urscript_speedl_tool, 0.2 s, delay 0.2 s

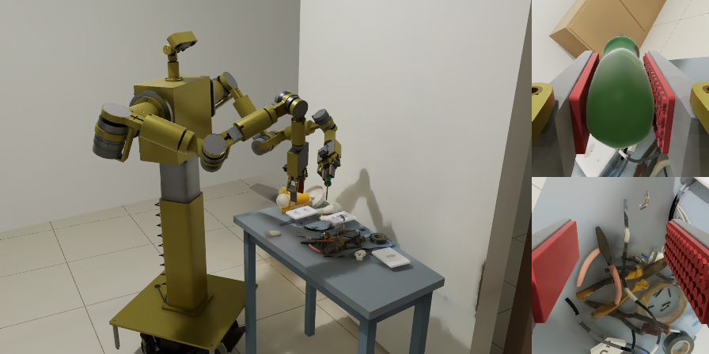R 113 671 1654, 2 97 26, 46 -24 85, 48. L 236 635 1748, -13 27 -95, -72 63 28, 24. Camera 873, 0 34 94, 100 0 0

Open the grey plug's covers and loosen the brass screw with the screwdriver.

speedl(in_tool([-0.001, 0.002, -0.003, 0.04, 0.00, -2.07]), a=5) # right
rq_move(101) # right
speedl(in_tool([0.000, 0.000, 0.000, 0.00, 0.00, 0.00]), a=5) # left
rq_move(255) # left
